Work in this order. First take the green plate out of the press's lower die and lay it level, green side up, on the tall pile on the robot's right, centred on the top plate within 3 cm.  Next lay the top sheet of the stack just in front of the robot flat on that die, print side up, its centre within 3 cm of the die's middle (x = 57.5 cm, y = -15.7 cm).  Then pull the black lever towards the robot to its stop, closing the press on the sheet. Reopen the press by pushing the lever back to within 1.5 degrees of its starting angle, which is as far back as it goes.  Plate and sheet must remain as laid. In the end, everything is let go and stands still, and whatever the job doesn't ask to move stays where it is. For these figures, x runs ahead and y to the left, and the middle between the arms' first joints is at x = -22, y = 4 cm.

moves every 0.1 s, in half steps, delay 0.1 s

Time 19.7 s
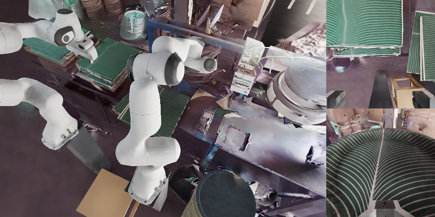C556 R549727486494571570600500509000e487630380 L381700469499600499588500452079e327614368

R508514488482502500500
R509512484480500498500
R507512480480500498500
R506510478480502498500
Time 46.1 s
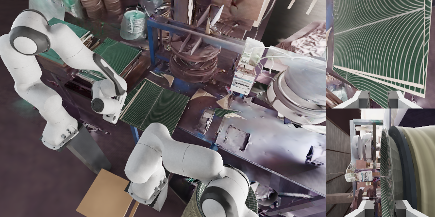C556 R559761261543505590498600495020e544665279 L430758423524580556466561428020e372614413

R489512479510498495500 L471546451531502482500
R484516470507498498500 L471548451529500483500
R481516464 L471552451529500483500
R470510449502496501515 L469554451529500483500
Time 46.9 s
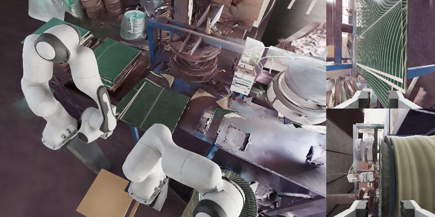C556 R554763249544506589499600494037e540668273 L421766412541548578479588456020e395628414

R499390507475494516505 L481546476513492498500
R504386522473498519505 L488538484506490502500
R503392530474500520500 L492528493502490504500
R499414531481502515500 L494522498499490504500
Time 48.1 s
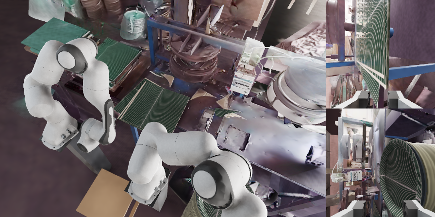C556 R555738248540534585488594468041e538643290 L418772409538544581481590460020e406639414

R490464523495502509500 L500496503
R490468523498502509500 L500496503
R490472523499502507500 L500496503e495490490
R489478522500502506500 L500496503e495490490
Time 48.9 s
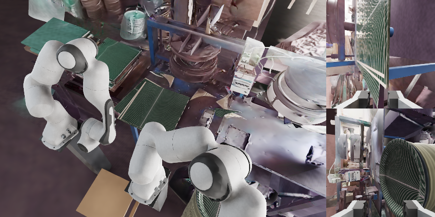C556 R555735250539537584485593466041e536638293 L418772409538544582481590461020e406639414

R495488512
R498492506
hold
hold
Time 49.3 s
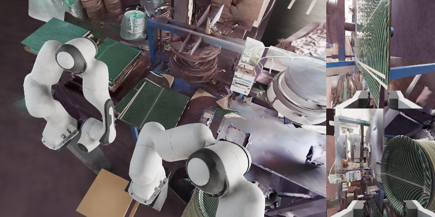C556 R554733252539537584484593466041e535636294 L419772409538544581481590461020e406639413

R500504497
R500504497
R501504496
R503504497
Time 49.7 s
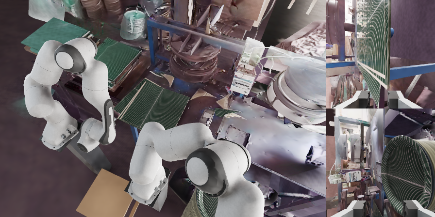C556 R554733252539537584484593466041e535636295 L418772409538544581481590461020e406638413

R501504496
R501504496
R501504496
R501504496
R503504500e503504500
R509502511503498503500e502500504
R519502524505496507500e499494510
R530500545508494512500e495486517
R541496565511490518500e490476529
R548488588514488523500e481464537
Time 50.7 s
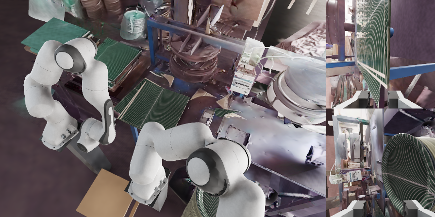C556 R557734256535536586480593469041e535635296 L418772409538544581481590461020e406638413

R552480610514486526500e472452544
R552474628515484529500e461442551
R550468646513482533500e450434554
R546462660512480537500e438430555
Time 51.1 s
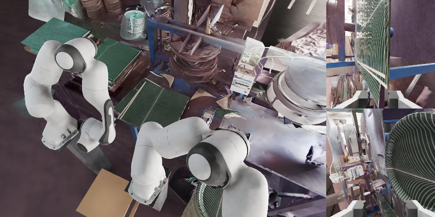C556 R566734271521534592468591473041e534631303 L418772409538544581481590461020e406638413

R538458675510476540500e430428555
R527452684505474542500e420426555
R514448693500472545500e413426554
R501446698494470546500e404428551
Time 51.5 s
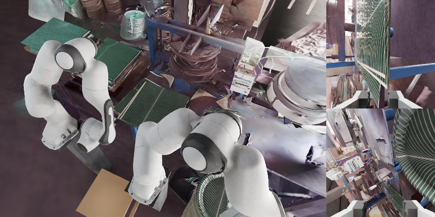C556 R573730297499533594452583471041e527624311 L418772409538544581481590461020e406638413

R486444701489468546500e395430546
R470442700482468545500e388434540
R453442696474468541500e380438533
R437442687467468538500e373442526
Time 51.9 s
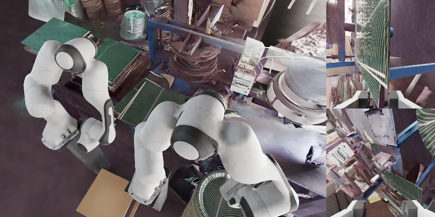C556 R572724327473536589440567455041e517617318 L418772409538544581481590461020e406638413

R422444676461468532500e368448517
R411446664458470527500e366456507
R400450649455474521500e364462497
R395456634453478514500e365470490
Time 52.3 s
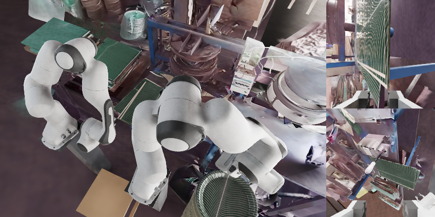C556 R563717353451546574441545433041e503611322 L418772409538544581481590461020e406638413

R391462617450480509500e367476481
R389466602451484502500e369484473
R392470586450486496500e375490467
R396474573454490492500e380496461
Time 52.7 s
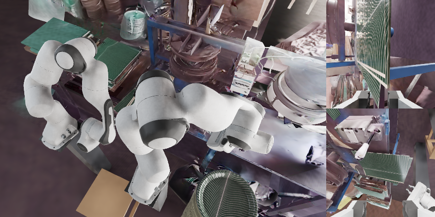C556 R549713371440559554448523418041e488608322 L418772409538544581481590461020e406638413

R402478560458494487500e388502457
R408482547461496484500e396506454
R419486535465498482500e405510454
R427490526471500482500e415512454
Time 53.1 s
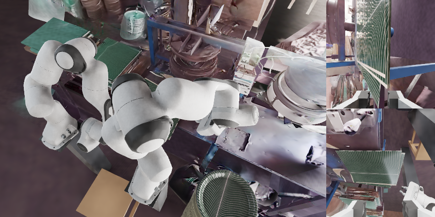C556 R537710381441572537453507412041e476608318 L418772409538544581481590461020e406638413

R437492520475502483500e426512456
R447496512479502484500e438512461
R458498505485502487500e450512466
R470500500491502489500e460510473
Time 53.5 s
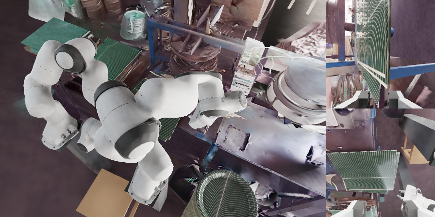C556 R530709385446579529454501411041e469608315 L418772409538544581481590461020e406638413

R480500496494502492500e470508479
R487502494497502495500
R490502494
R491502495
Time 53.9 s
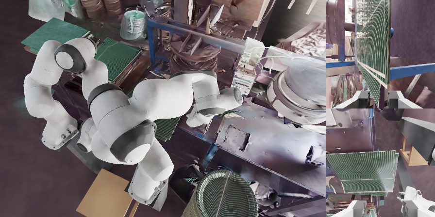C556 R528709385448581528453500412041e467609313 L418772409538544581481590460020e406638413

R490502496
R490502496
R491500498
R496500499
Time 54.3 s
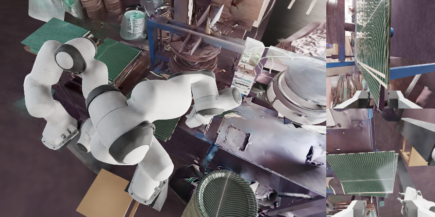C556 R527709384449581527453500412041e466609312 L418772409538544581481590460020e406638413

hold
hold
hold
hold
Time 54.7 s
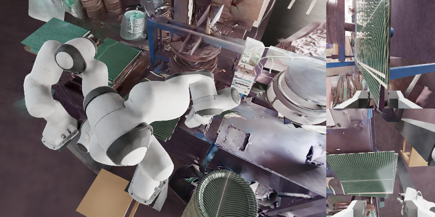C556 R527709384449582527453500412041e465610312 L418772409538544581481590460020e406639413

hold
R484518518 L499506504507500495500
R467534538 L501510508515500492500
R454544550 L499516510521502489500
R444552560500500503496 L498524509525502490500
R444554563 L498530506528502490500
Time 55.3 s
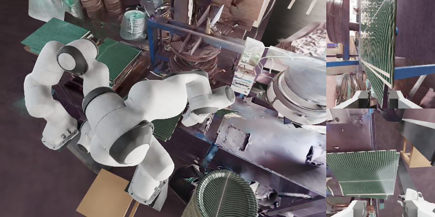C556 R522714389451583526454500411040e466609312 L418771411540537584485593467020e408642412

R450552560 L499532504528502490500
R450554563 L500532506529500488506
R449556564 L499532507529500488506
R450554563500504506500 L498530509529498488505
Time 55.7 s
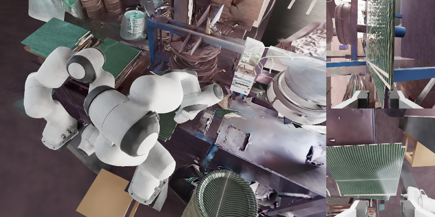C556 R513721397451583526454501411036e469608316 L418774412543524587490597477025e415651408

R449556564500502506493 L496528510532496488500
R449558564500502506493 L496526510532496488500
R452556564 L495526509532496488500
R450558565 L498522511528498490505
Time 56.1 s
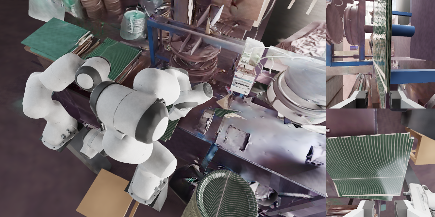C556 R505728405451583526453500412029e474608322 L418777414544512589496599489025e420661404

R451558571 L500518516525498493505
R453554571 L501514517521498494500
R452556575505498504492 L504508520517496496500
R452560578505498504492 L504504520513496498500
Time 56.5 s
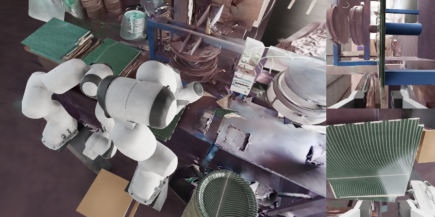C556 R497735412451583526452499412021e478608330 L419779417544504590499600496028e422667402

R455558575505498504500 L505500518510498498500
R451562577503498505500 L508500518508500499500
R451564580503500505500 L510500519507500498500
R454562577503500505500 L510500519507500498500
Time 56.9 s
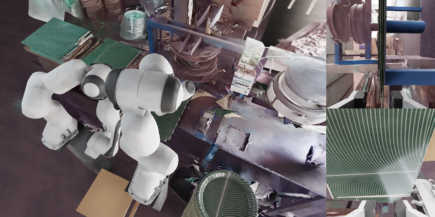C556 R489741420451583526453500412021e482609341 L419779419543502590500600498028e422668402

R451566580503500505492 L511500515
R450568581503498505492 L509500511
R452566578505498504500 L508500507
R448568580505500504500 L506500505
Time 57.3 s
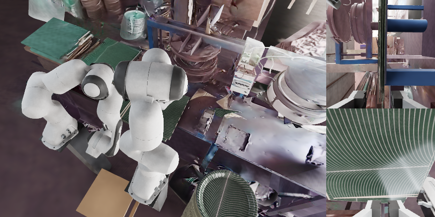C556 R482749429451583525453499412012e486613352 L420779420542501591500600498028e422668403

R448568580505500504500 L505500504
R450566578503500505500 L505500504
R448568580503500505495 L504500501
R449570583505500504495 L503500497
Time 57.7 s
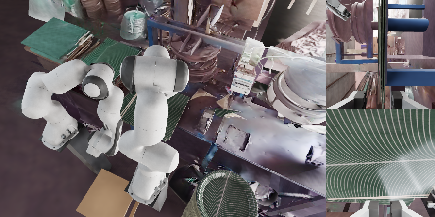C556 R474756437451583525453499412005e489618364 L420779421542500591501600500028e422668402

R451568580505502504500 L501500496
R454570577 L501502496
R459566571
R464562565
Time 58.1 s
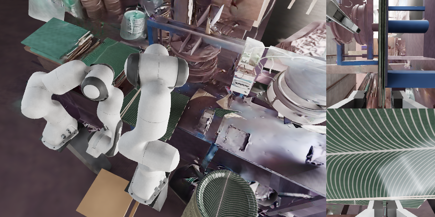C556 R466763445450583525453499412004e490625374 L421779421544499590501600500028e422668401

R470556559
R480542547
R488540538505500504496 L497502500499498502492
R495538530 L497502500499498502492
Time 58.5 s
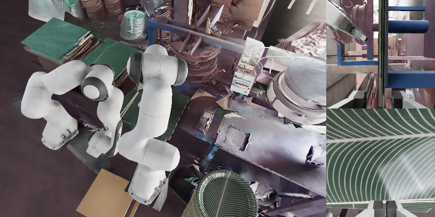C556 R462768449450583525453499411000e490630380 L421779421543499590501600500024e422668401

R497538527
R497538524 L497500500499500502506
R497536524
R496534523
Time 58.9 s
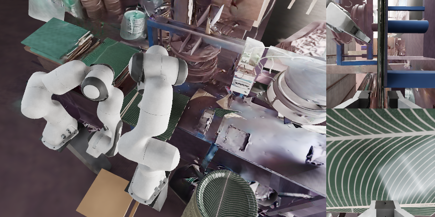C556 R461772450450583525454498411000e491633383 L421780421543500590501600500020e422668401

R496534523
R497530521
R500524521 L499498502502500501490
R500518521 L499498502502500501490
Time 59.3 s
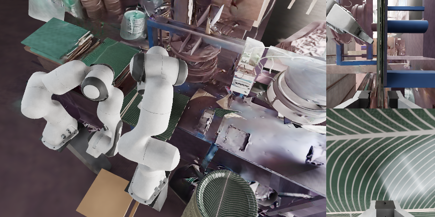C556 R461774451450583525454498411000e491635385 L421780421543500590500600500011e422668401

R501514520
R501512520
R501512517
R502512515
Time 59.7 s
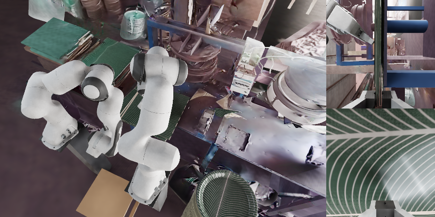C556 R461775452449582526454499411000e491636386 L421780421543500590500600500008e422668401

R502510510
R502508507 L499498502500500500493
R503502503 L499498502500500500493
L499498502500500500495
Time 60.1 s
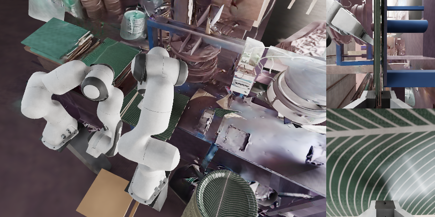C556 R460776453449582527453500411000e492638387 L421780421543500590500600500006e422668401

R504496498 L500498500500500500495
R504496498 L500498500500500500495
R504496498
R503496497
R501496498
R500496497
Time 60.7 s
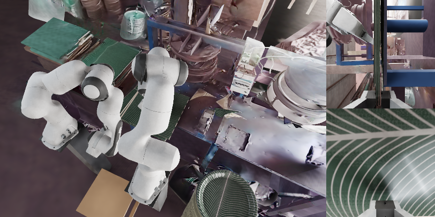C556 R461776454449582527453500412000e492638387 L420780421543500590500600500005e422668401

R500496497
R500496497
R500496497
R500496497
R500496497
R500496497
R500496497
R498496496
R498498496
R498498496
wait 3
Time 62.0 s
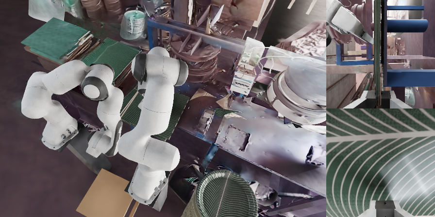C556 R461776453449582527453500412000e492638387 L420779421543500590500600500005e422668401

hold
R499514502
R499528504
R499530504
R500532506
R500526497
R499520489
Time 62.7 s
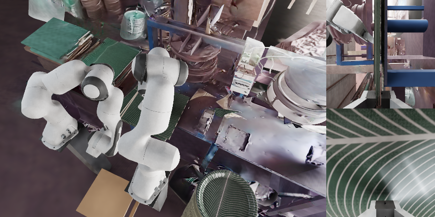C556 R461777452449582526454500411000e492638387 L420779421543500590500600500005e422668401

R499516480
R498512472
R498508469
R498504469
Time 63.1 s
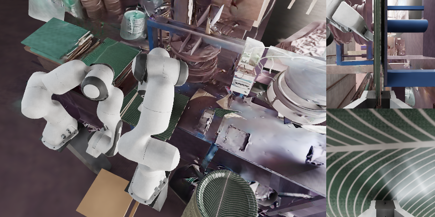C556 R461778449449582527453500412000e493638387 L420779421543500590500600500005e422668401

R498504469
R498504472
R497504473
R498504475
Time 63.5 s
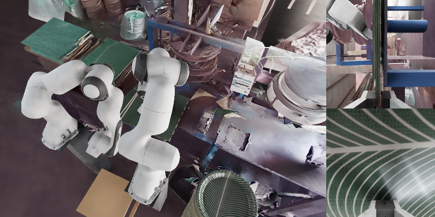C556 R460778446449582527453500412000e493637386 L420779421543500590500600500005e422668401

R499504477
R499506483
R499508489
R500508494
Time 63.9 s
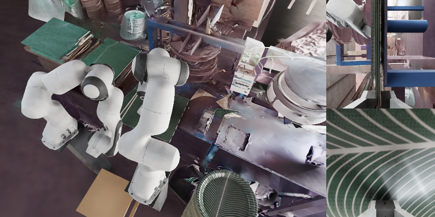C556 R460778444449582527453500412000e493637386 L420779421543500590500600500005e422668401

R500508494
R500508494
R500508494
R500508494
R498508496
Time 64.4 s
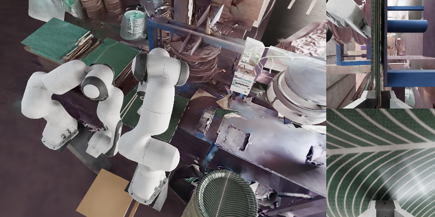C556 R460778443449582527453500412000e493637386 L420779421543500590500600500005e422668401

R500508497
R500508497
R500508497
R498508499
R498508499
R498508499
R498508499
R502492504
R504474511
R505476515
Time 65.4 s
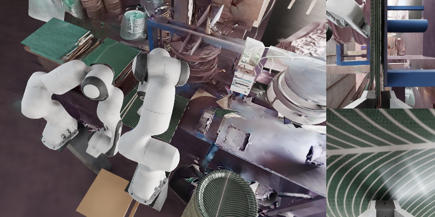C556 R460778443449581527453500411000e493637386 L420779421543500590500600500005e422668401

R506478521
R507480525
R508482531
R509484535
